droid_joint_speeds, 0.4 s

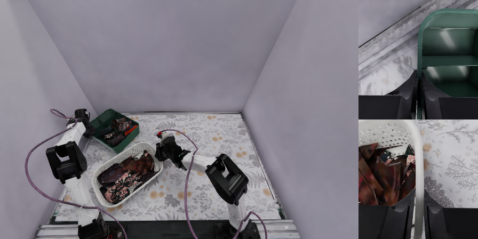R joints 43 115 70 13 -8 20, 368 84 71, 52 67 -53, 59 -73 -35, 10. L joints 19 134 115 -37 -18 -33, 519 528 66, 39 46 -80, 84 -54 10, 2. Camera -59 -36 854, 67 -2 -74, -2 -100 0

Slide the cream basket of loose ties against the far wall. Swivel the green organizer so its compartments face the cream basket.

[-0.25, -0.20, -0.27, 0.02, -0.23, -0.17, 0.96, 0.02, 0.02, 0.02, 0.08, 0.24, 0.35, 1.00]
